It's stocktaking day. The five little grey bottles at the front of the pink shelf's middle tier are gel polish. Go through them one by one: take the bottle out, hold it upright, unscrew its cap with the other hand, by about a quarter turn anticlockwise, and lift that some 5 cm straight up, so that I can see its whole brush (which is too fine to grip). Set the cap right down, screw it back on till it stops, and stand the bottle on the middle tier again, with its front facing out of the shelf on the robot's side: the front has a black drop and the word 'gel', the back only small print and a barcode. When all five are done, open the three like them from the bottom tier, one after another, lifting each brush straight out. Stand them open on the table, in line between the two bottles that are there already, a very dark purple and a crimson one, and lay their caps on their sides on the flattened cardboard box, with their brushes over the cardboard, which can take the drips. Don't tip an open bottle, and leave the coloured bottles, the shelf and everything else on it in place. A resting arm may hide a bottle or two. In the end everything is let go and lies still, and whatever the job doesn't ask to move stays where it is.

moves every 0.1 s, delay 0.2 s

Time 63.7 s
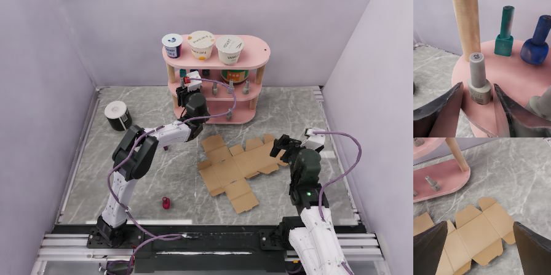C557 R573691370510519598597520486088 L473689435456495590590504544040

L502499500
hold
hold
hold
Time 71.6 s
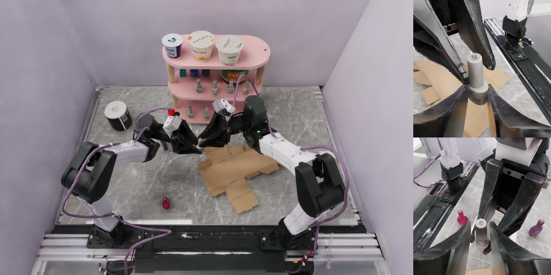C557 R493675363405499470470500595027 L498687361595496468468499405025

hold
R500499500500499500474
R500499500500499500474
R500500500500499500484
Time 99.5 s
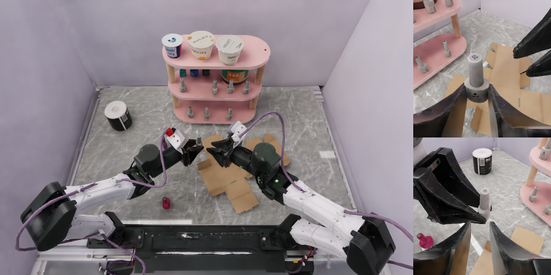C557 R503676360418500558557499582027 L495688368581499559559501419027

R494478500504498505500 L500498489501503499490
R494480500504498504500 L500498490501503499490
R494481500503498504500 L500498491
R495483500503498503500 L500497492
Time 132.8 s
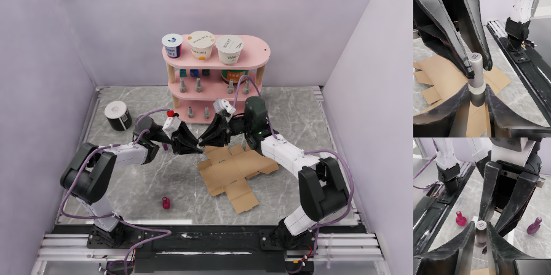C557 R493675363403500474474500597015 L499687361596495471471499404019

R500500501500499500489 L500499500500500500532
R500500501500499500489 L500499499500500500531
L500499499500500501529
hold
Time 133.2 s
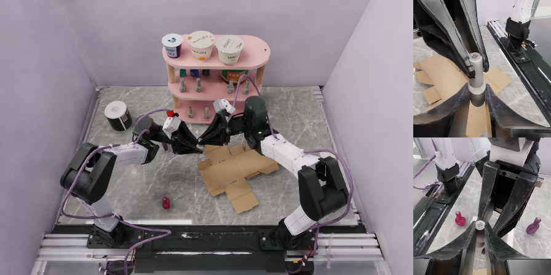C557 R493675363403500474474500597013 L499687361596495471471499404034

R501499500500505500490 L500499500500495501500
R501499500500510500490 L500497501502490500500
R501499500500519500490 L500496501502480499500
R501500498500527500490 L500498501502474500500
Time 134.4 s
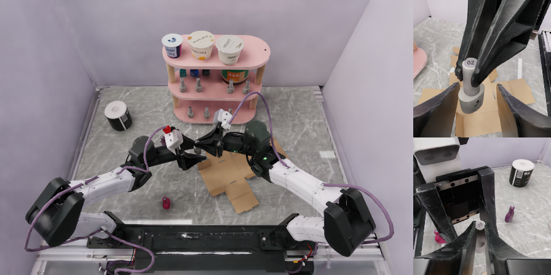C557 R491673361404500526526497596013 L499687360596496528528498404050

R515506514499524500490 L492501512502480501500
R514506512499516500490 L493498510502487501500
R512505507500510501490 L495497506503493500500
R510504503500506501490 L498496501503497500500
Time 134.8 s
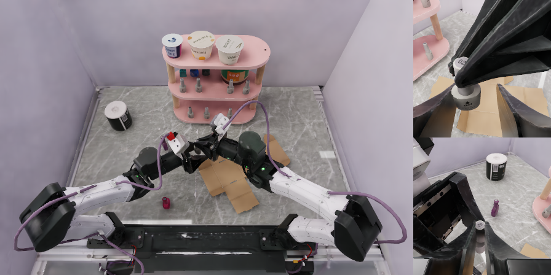C557 R492674363413502549549498587013 L498688362586498551551498414050

R508503501500504502490 L500494498503500499500
R507502499500503502490 L502494496503501499500
R506501499501502502490 L502495495503502499500
R503496500502502503490 L502495496502502499500
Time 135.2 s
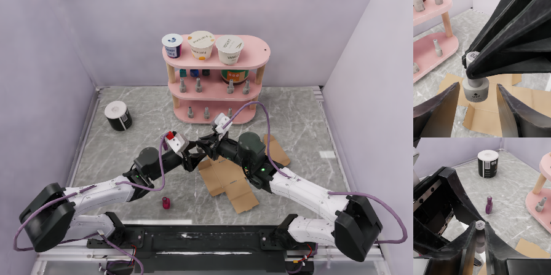C557 R493675365416504554554498584013 L497689364583499556556499417050

R501493500502501503490 L501496498
R499493501 L501495499
R499494500 L501496499
R499496499 L501496500
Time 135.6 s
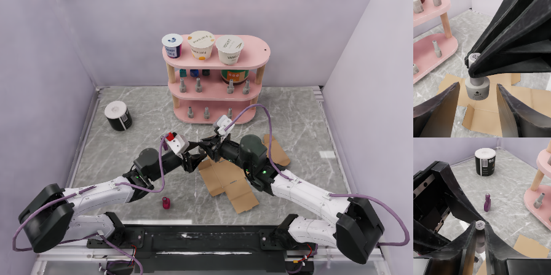C557 R495676364417503556556498583013 L497688363583499555555500417050

R499498499 L501497500
L501498500
hold
hold
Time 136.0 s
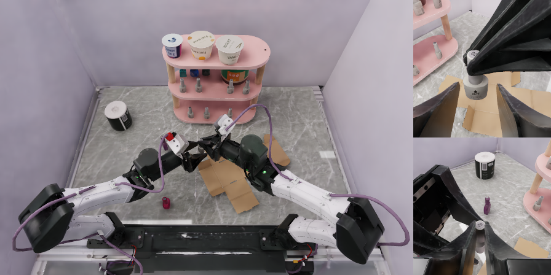C557 R495675365417501556556498583013 L497688364583497555555500417050

hold
hold
L500500500500500500460
L500500501500500500460
L499500501500500500461
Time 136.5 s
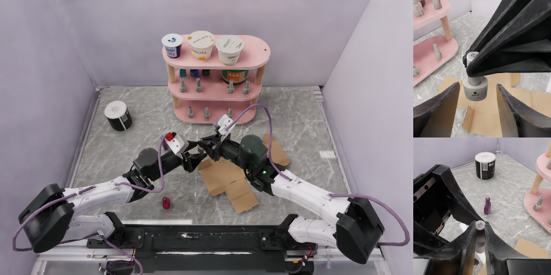C557 R494675364417501556556498583013 L497687363584497555555500416045

L500500500500500500474
R500501500500496499490 L500500500500504500474
R500501500500493499490 L500500500500507500474
R500500499500484499490 L500500499500516500490
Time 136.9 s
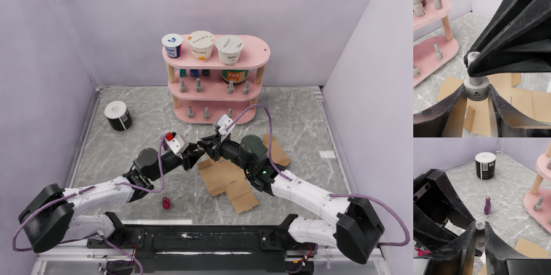C557 R494675364417501556556498583013 L497687364583497555555501417027

R498500497500475499490 L502500498500524500490
R498500498500469499490 L503500499499530500490
R498498499500466499490 L503498500499533500490
R498494497501464500490 L502495498499534499490
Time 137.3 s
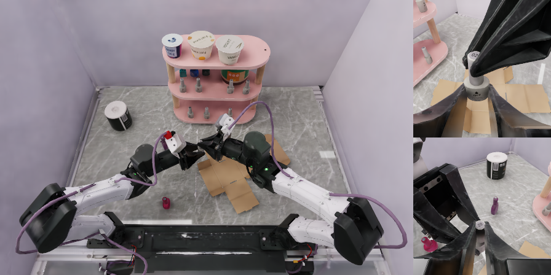C557 R494676363410501543543499590013 L497688362591497541541501409027

R498493493501462501490 L501494495500536498490
R498494491501462501490 L501495493499536499490
R499495490501462500490 L501496492499536499490
R499494489501468500490 L501496491499529500490
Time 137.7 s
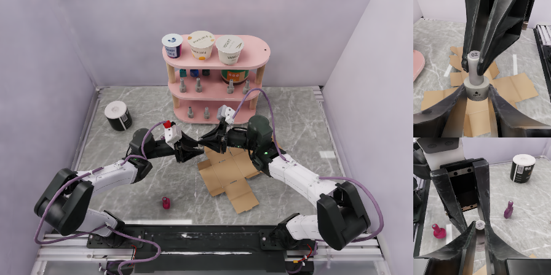C557 R494675365402501520520501598013 L498688364599497516516500401027

R500495488501474500490 L500496491500522500490
R501493489500483500490 L500495491499514500490
R501490494500489500490 L500495496499508500490
R501481500499494499490 L501498501498503500490
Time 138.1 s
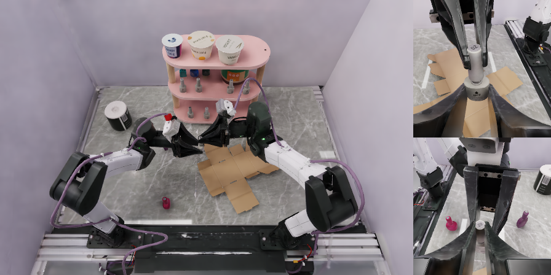C557 R493673364401500490490500599013 L498688362599496485485500401027

R501475503499497499490 L501500503497501501490
R502475503497498498490 L501501505497500501490
R502479501495499497490 L501501506497499501490
R503488500494499496490 L501502505497499501490
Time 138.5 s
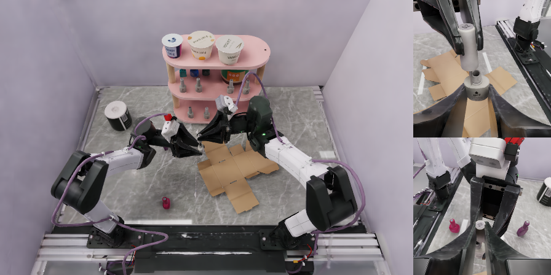C557 R492666363401498484484495599013 L498686361598495479479502402027

R503492500494499497490 L500502503497499501490
R504497499495499497490 L500502502
R504499499496499497490
R504499499496499498490
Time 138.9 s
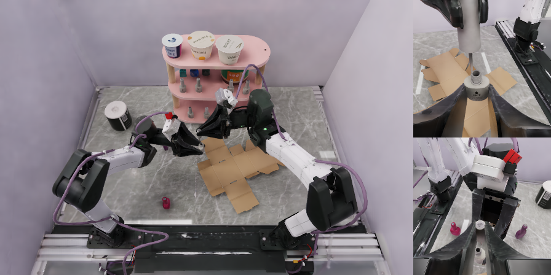C557 R492662364401499484484496599013 L499686361598495479479500402027

R504498499497499498490
R504498500497499498490
R504498500498499498490
R503498499
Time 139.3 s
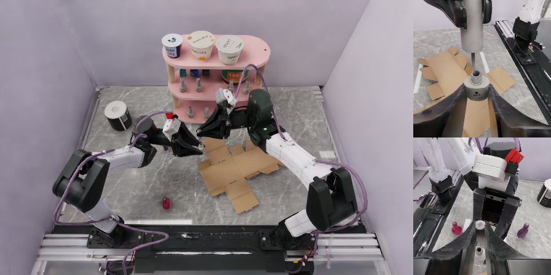C557 R492662364401499483483498599013 L499687361598496479479499402027

R502500499
R502502500
R501501501
hold
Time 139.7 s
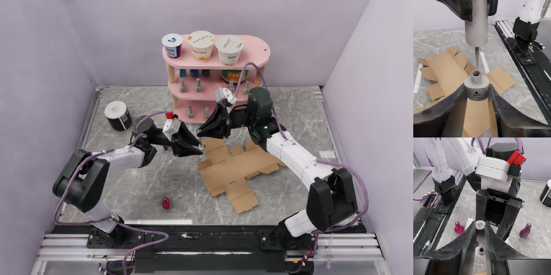C557 R492661363402500482482500598013 L499687361598496479479499402027

hold
hold
hold
hold
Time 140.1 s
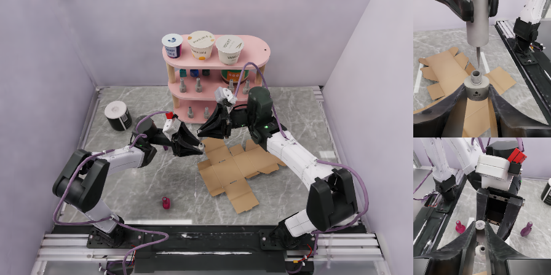C557 R493661363402501482482500598013 L499687362598495480479499402027

R501500501
R502500502
R502504502
R501507501
R500517500
R500526500
R500536500
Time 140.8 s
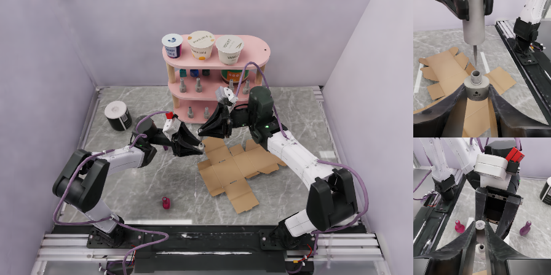C557 R493661364402501483483500598013 L499687362598495480480499402027

R500543500
R499537501
R499532501
R499525502
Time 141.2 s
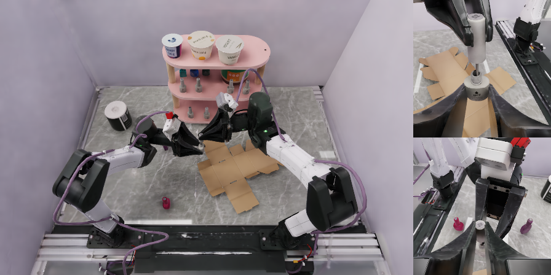C557 R494667363402500482482499598013 L499687362598495480480499402027

R499522502
R499520502497500499490
R499520502496500499490
R499521501496500499490
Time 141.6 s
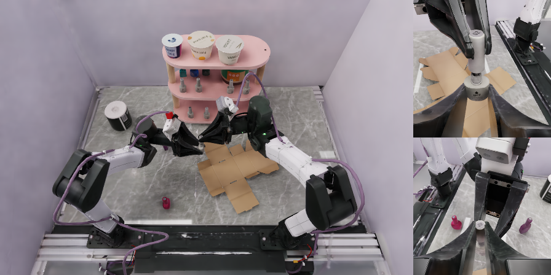C557 R494669363402500482482496598013 L499687362598495480480499402027

R499521501495500498490
R499519501494500498490
R500510500496500499490
R500503500
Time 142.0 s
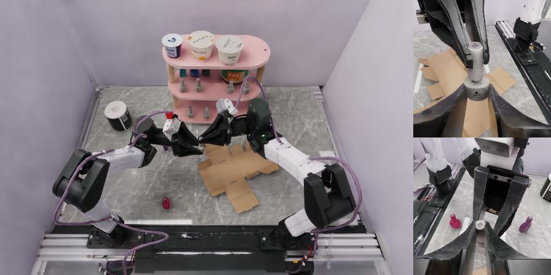C557 R493673363402500482482497598013 L499687362598495480480499402027

hold
hold
hold
hold
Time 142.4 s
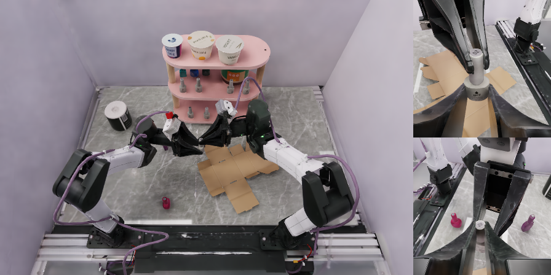C557 R493674363402499482482498598013 L499687362598495480480498402027

hold
hold
hold
hold
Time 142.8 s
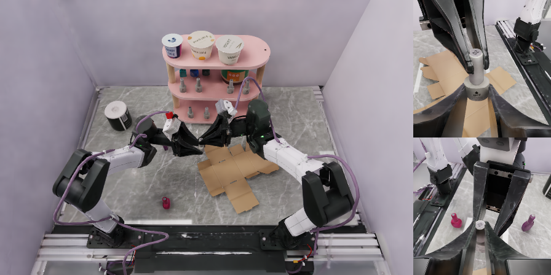C557 R493674363402499482482499598013 L499687362598495480480498402027

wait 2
R500503499 L500499499500499500490
R500504499499501499490
R500505500499508499490 L500499500500491500490
R499506501499515499490 L499499501501485500490
R500504501500523500490 L499497501502475499490
R499499501501529500490 L498492501504469499490
R499496504502533500490 L498490505505464498490
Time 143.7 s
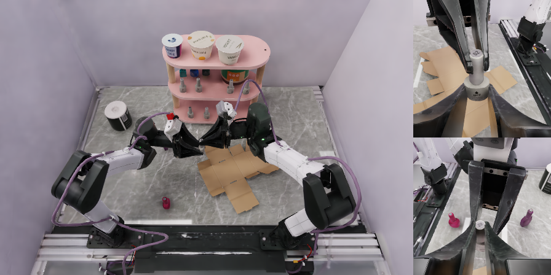C557 R494676364400500490490501600013 L499689362599497486486494401027

R499496508501536500490 L498491509505462499490
R499499511499538499490 L498495511504461499490
R499502512498538499490 L497498511503461500490
R499500510499537499490 L497498509503463500490
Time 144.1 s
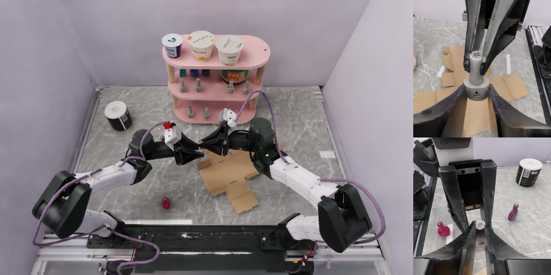C557 R494675362402499519519498598013 L498688361599497516516497401027

R500496508500534499490 L496497508503465500490
R500493505500526500490 L497494506504473499490
R500492503501518500490 L497494504504481498490
R499492501501510501490 L497494502503489498490
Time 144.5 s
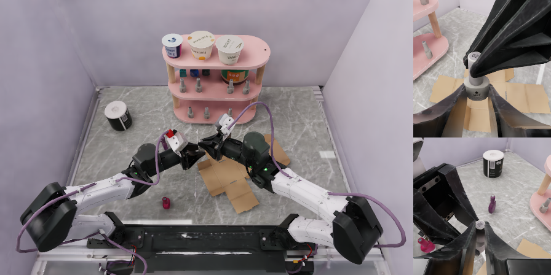C557 R495676364415502552552499586013 L497689363587500550550499413027

R499492499502505501490 L497494500503494498490
R499491499 L498493499503497498490
R498491498 L498493498504498498490
R498491498 L498493498504499498490
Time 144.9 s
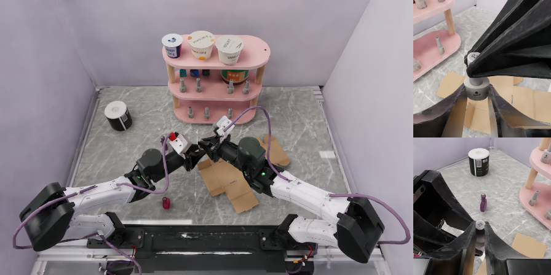C557 R495677365421503561561498579013 L497689364581501559559499419027

R498491498 L498493498503499498490
R498491498 L498493499503500498490
R499491499 L499493499503500498490
R500491499 L500493500503500498490
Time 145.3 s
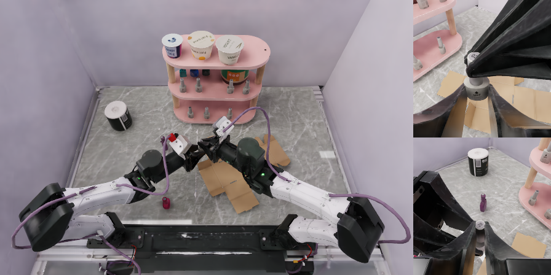C557 R495677365421504562561498579012 L497689364580501560560500420027

R500491500 L500493500502500498490
R500492500 L500494500
R499494501 L500496501
R499495501 L500497501
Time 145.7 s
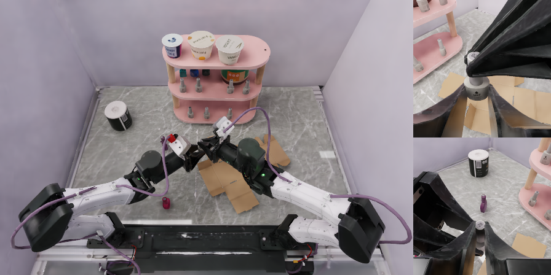C557 R495676364421503562561498579012 L497689364580499560560501420027

R499496501
R500498500
R500498500
hold
